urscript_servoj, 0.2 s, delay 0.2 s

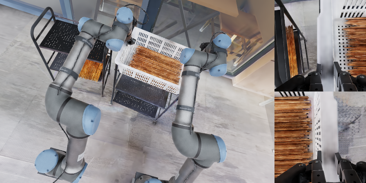R joints -83 -119 -37 -102 88 10, 725 -363 766, 20 -2 -98, -8 -100 1, 22. L joints -94 -118 -44 -84 90 -1, 758 112 765, 40 -3 -92, -7 -100 0, 22. Camera 3 3 1496, 51 -6 -86, 23 -95 20
servoj([-1.4517, -2.0726, -0.6493, -1.7867, 1.5307, 0.1783]) # right
rq_move(191) # right
servoj([-1.6472, -2.0602, -0.7704, -1.4641, 1.5777, -0.0169]) # left
rq_move(191) # left

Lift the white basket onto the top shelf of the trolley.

servoj([-1.4519, -2.0715, -0.6498, -1.7855, 1.5318, 0.1765]) # right
rq_move(151) # right
rq_move(150) # left
